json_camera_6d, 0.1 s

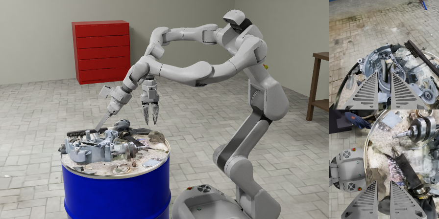R -76 70 2001, 2 98 22, -98 6 -17, 33. L -330 88 1811, -59 76 27, 8 -27 96, 33. Camera 865, 0 -94 -34
{"right": {"position": [-0.076, 0.070, 2.001], "rotation": [0.184, 0.207, -0.961, -0.983, 0.063, -0.175], "gripper": 0.033}, "left": {"position": [-0.330, 0.088, 1.811], "rotation": [-0.805, -0.586, -0.097, 0.084, -0.275, 0.958], "gripper": 0.033}}

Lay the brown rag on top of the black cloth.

{"right": {"position": [-0.047, 0.069, 1.989], "rotation": [0.326, 0.249, -0.912, -0.945, 0.098, -0.312], "gripper": 0.033}, "left": {"position": [-0.330, 0.088, 1.811], "rotation": [-0.805, -0.585, -0.097, 0.085, -0.276, 0.958], "gripper": 0.034}}
